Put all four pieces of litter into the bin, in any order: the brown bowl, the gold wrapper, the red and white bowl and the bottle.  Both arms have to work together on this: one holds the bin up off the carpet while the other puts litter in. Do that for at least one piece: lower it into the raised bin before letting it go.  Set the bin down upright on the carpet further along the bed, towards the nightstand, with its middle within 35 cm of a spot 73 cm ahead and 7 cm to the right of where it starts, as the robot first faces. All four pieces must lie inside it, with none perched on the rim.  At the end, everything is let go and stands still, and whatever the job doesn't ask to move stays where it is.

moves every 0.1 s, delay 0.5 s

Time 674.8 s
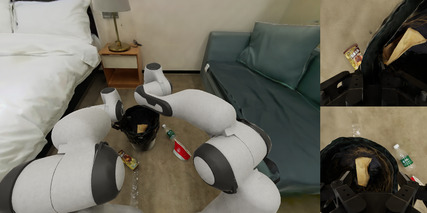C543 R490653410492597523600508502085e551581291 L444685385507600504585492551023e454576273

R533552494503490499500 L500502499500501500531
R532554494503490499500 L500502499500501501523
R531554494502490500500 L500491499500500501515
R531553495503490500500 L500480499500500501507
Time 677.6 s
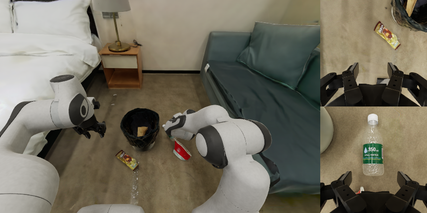C543 R536720404484595526585500553085e557587306 L422644344500600501599500510055e452584227

R498509503
R496517506
R492533512
R491541515
R492538515
R494530512
R495517509
R496513506
R498507504500500500460
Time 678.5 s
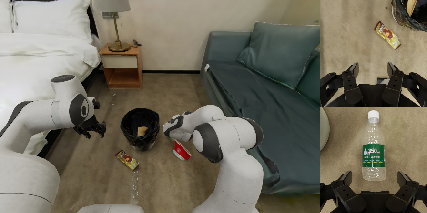C543 R534729406484595526585500553085e556591312 L422644344500600501599500510055e452584227

R499504502500500500460
R500501502500500500460
R500501501500500500460
R500501501500500500460
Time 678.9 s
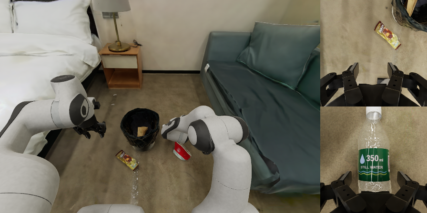C543 R532740410484595526585500553085e555599321 L422644344500600501599500510055e452584227

R499501501500500500460
R500502500500500500460
R500502500500500500460
R500502500500500500460
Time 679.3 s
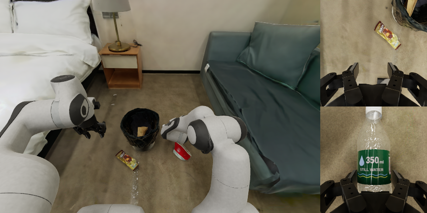C543 R532741411483595526585500553059e555600322 L422644344500600501599500510055e452584227

R500502500500500500460
hold
hold
R501490499
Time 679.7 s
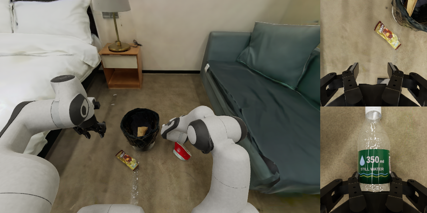C543 R532741411483595526585500553045e555600322 L422644344500600501599500510055e452584227

R501478498
R500455495498503500490
R498441493497505501490
R492434493495508501490
R491438493493511501490
R489438494491514500490
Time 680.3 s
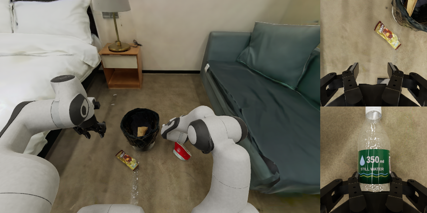C543 R532739411483595526585500553045e555599320 L422644344500600501599500510055e452584227

R486436495490516501490
R484435495490517500490
R483437496490517500490
R479443495490518499490
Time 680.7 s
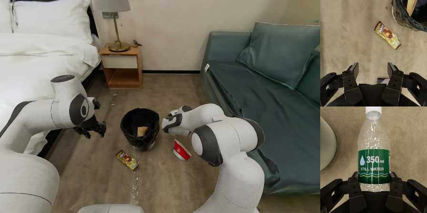C543 R530716409484596523589504545045e554587306 L422644344500600501599500510055e452584227

R476447494490518499490
R470454493490519498490
R466457491490520498490
R461464491490520497490
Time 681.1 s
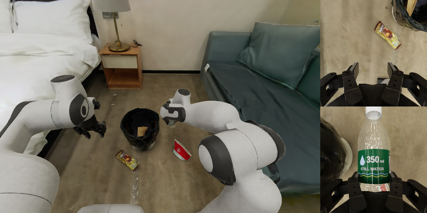C543 R523689407487598513597510521045e555581293 L422644344500600501599500510055e452584227

R458469492490520496490
R452475491490520495490
R448478490490521495490
R444484488490522494490
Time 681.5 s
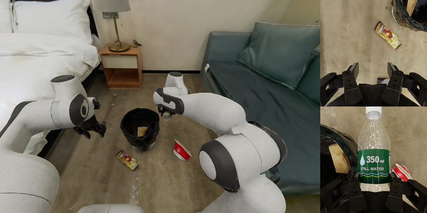C543 R512668404491600502599509490045e554581291 L422644344500600501599500510055e452584227

R441488487490522494490
R446493489491519494490
R454494491493515494490
R470494494495511496490
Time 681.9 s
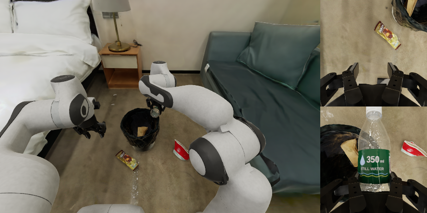C543 R494657399496599490591500459045e547585298 L422644344500600501599500510055e452584227

R478494495496508498490
R490495497498504499490
R496496499
R499497499
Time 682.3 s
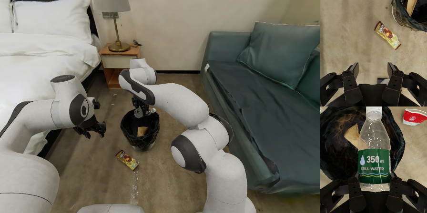C543 R471654394500597477574485435045e536594308 L422644344500600501599500510055e452584227

R500497498
R500498498
R500498498
R500498498
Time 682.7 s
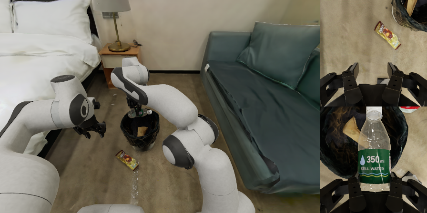C543 R463653393501596473567479428045e530601314 L422644344500600501599500510055e452584227

hold
hold
hold
hold
R500511500
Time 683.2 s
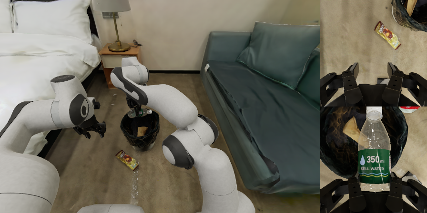C543 R463653392502596473567479428045e530601314 L422644344500600501599500510055e452584227

R500523500
R500542500
R500552500
R500556500
R500554500
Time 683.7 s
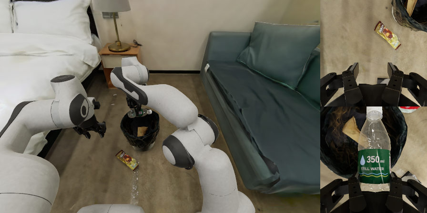C543 R463653392502596473567479429045e530601313 L422644344500600501599500510055e452584227

R500552501
R500553501
R499551501
R499547501
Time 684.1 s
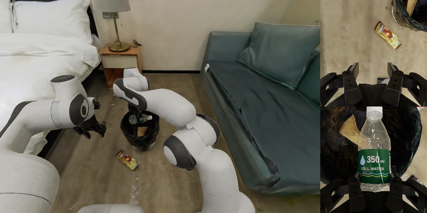C543 R463671392502596473567479429045e531600312 L422644344500600501599500510055e452584227

R499538501
R499533501
R499524501
R498518501
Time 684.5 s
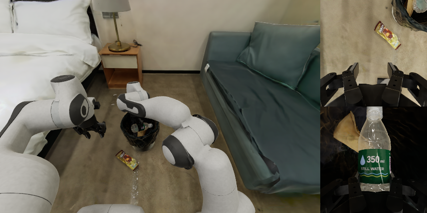C543 R464693392502596473567479429045e530602314 L422644344500600501599500510055e452584227

R499511501
R499508501
R499504501500499501530
R498502501500499501530
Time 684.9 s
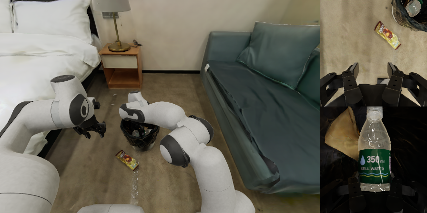C543 R464709392502596473567479429045e528606317 L422644344500600501599500510055e452584227

R498501500500500500530
R499501500500500500523
R499501500500500500514
R499501500500500500506
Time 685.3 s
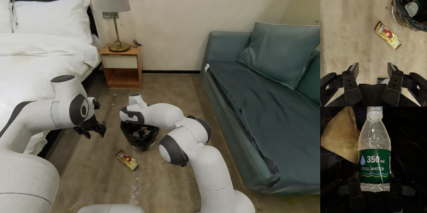C543 R464714392502596473567479429045e527607318 L422644344500600501599500510055e452584227

hold
hold
hold
hold
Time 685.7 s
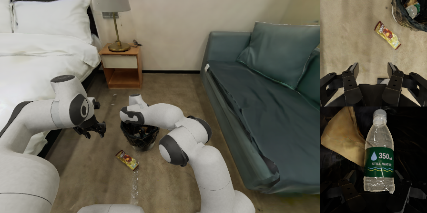C543 R464714392501596473567479429072e527607318 L422644344500600501599500510055e452584227

hold
hold
R500491503
R500482505
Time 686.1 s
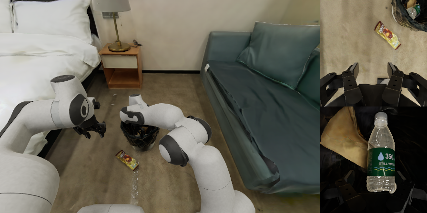C543 R463714392501596473567479429075e527607318 L422644344500600501599500510055e452584227

R500463508
R501450508
R501438508
R501436507
R500443502500497501500
R500449497501494503500
R501463485503487505510
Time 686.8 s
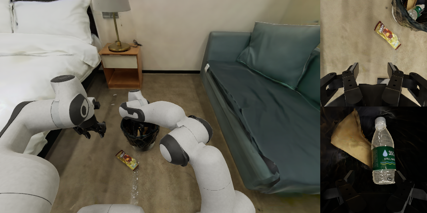C543 R463704395501596474567480429075e528606318 L422644344500600501599500510055e452584227

R502471477505482507510
R503487464507476509507
R504495458509471511500
R506501453510469511500
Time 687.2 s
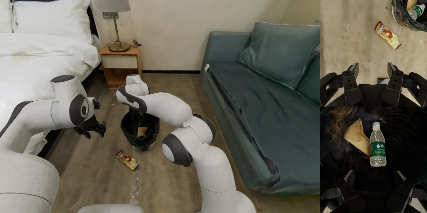C543 R463679397500597474570481431075e531602315 L422644344500600501599500510055e452584227

R504501454511469511500
R504505456511470509500
R504509458512471508500
R505518461512472507500
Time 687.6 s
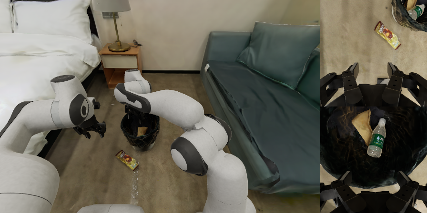C543 R463668387496598482589495455085e537591304 L422644344500600501599500510055e452584227

R505523463512473507500
R505532467512474505500
R504536470512475504500
R504544473511476503500
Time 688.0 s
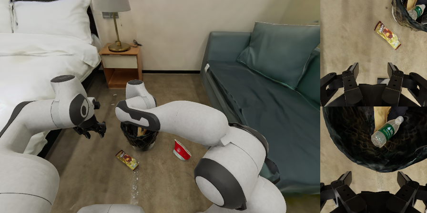C543 R464668369488599494599512502085e548579284 L422644344500600501599500510055e452584227

R505548475511478503500
R505556480511481503500
R503561483510482502500
R499556492506489501500
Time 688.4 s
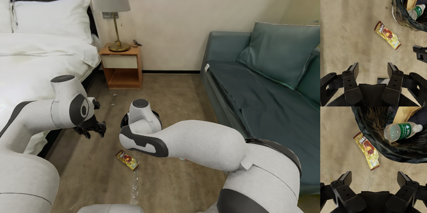C543 R466679354481598505588515544085e554576271 L422644344500600501599500510055e452584227

R496545500503495501500
R495528504
R497521502
R499509501
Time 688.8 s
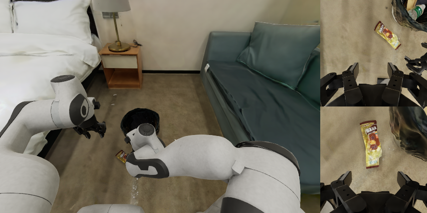C543 R467700344475596513569508572085e552577271 L422644344500600501599500510055e452584227

R500502501
hold
hold
R502499499
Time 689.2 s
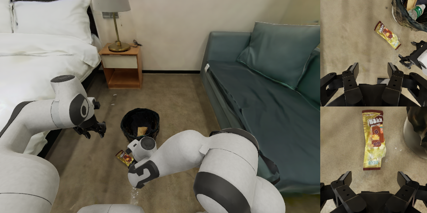C543 R466717343473595515562506578085e543580282 L422644344500600501599500510055e452584227

R502499499
hold
hold
hold
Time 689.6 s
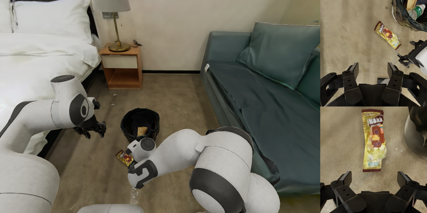C543 R466719343472595515562506578085e541581284 L422644344500600501599500510055e452584227

hold
hold
R497509502
R495518503
R489533506
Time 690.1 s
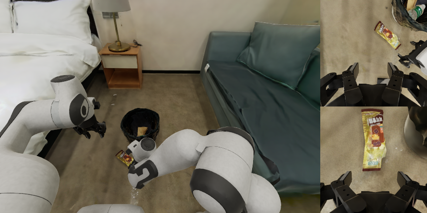C543 R466719343473595515562506578085e541581285 L422644344500600501599500510055e452584227

R486541508
R486538508
R488530507
R492517504
R494512503
R497507502501500500460
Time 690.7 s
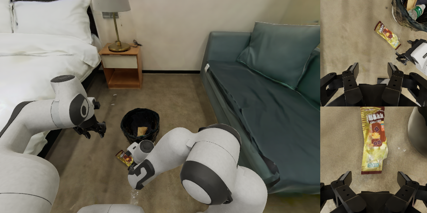C543 R464728344473595515562506578085e536585290 L422644344500600501599500510055e452584227

R498504502501500500460
R498502500500500501460
R498501500500500501468
R500501501500500500477
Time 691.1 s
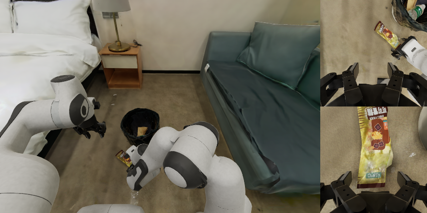C543 R460739346473595515562506578085e527593299 L422644344500600501599500510055e452584227

R499502500500500500486
R499501499500500500493
R499501501500501500493
R500501501500500500493
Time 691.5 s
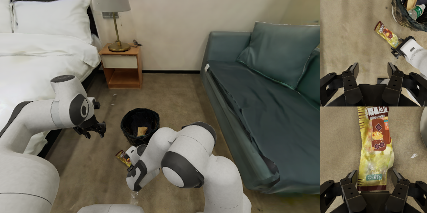C543 R460740346473595515562505578059e526594300 L422644344500600501599500510055e452584227

hold
hold
hold
hold
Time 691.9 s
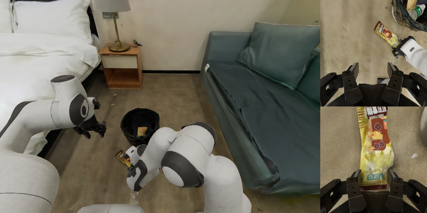C543 R460740346473595515562505578048e526594300 L422644344500600501599500510055e452584227

hold
R501488499
R502476499
R504456494499502500490
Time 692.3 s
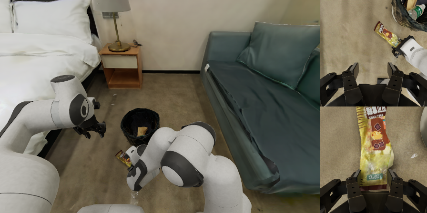C543 R460740346473595515562505578048e526593299 L422644344500600501599500510055e452584227

R505445490498503500490
R504440485497504501490
R503440484496506501490
R502441482495507501490
R501440480494508501490
R500439477494509501490
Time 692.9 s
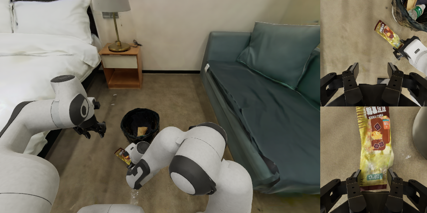C543 R460728346472595516564506577048e533587292 L422644344500600501599500510055e452584227

R500439477494509501490
R500439478494508501490
R500440479494508501490
R500441480494509501490
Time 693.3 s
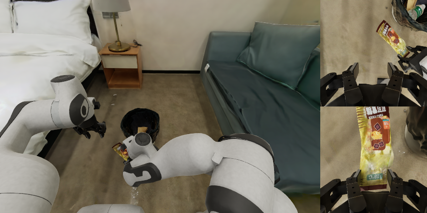C543 R460702339472595513570511570048e549578273 L422644344500600501599500510055e452584227

R500442481493510501490
R500447489492511501490
R501452495492511501490
R501459505491513501490
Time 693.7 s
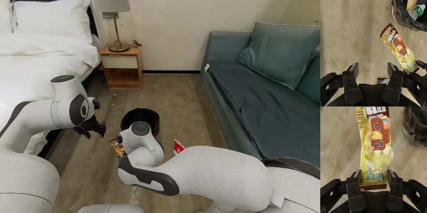C543 R460676331471595509579518559048e563576257 L422644344500600501599500510055e452584227

R502462509490515501490
R502468518489516501490
R501473524488517501490
R501481533487518500490
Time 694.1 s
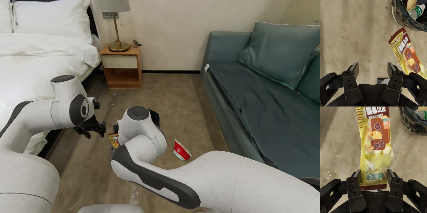C543 R459653325470595505586525544048e571577248 L422644344500600501599500510055e452584227

R502483538486519499490
R502489547484521499490
R503493552484522499490
R503498558483523498490
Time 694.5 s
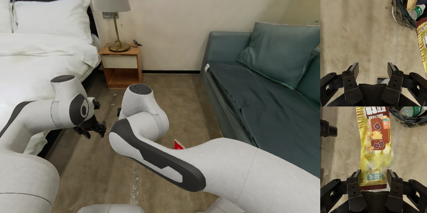C543 R460638331469595498593531518048e568577251 L422644344500600501599500510055e452584227

R503499560483524497490
R502498561483523496490
R503498561483522496490
R501497551485519496490
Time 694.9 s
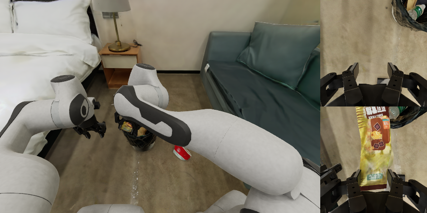C543 R462633349467594488593530481048e560576265 L422644344500600501599500510055e452584227

R501497543487516496490
R500496528491511497490
R500495520494507498490
R500497508497503499490
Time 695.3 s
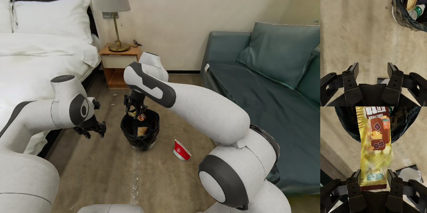C543 R463634375465591478580516443047e549580287 L422644344500600501599500510055e452584227

R499497500
R499498497
R500498497
R500499498
